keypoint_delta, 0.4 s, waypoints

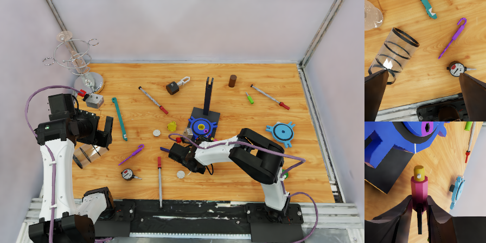R 131 926 419, 41 52 75, 39 -84 37, 19. L -312 757 386, 16 82 55, 96 0 -27, 93. Camera 962, -2 86 50, 100 2 0

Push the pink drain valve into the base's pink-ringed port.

R501498502511477509496507495 L499501500502500500502500501
